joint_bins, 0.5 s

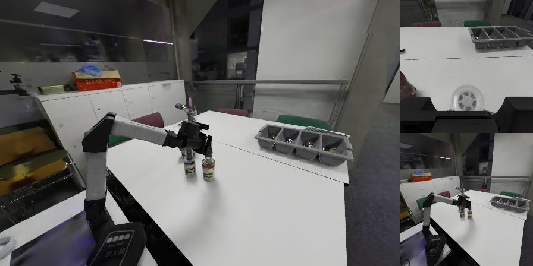R joints -22 108 78 2 -18 -10, 513 -161 181, 90 -3 -43, -3 -100 1, 42. Camera 27 -586 586, 65 64 -41, 68 -73 -6

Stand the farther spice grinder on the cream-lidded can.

128 128 128 128 128 130 208
